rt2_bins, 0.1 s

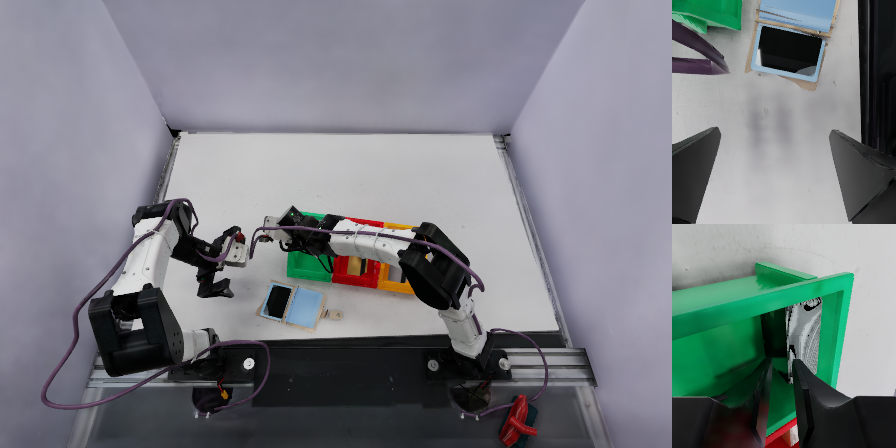R 332 64 75, 59 20 -78, 81 -17 57, 16. L 183 253 137, -3 -68 -74, -100 5 0, 90. Camera -169 17 957, 52 -1 -86, 0 -100 1

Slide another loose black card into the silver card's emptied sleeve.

0 128 128 128 128 128 128 211 128 128 128 128 128 128 5
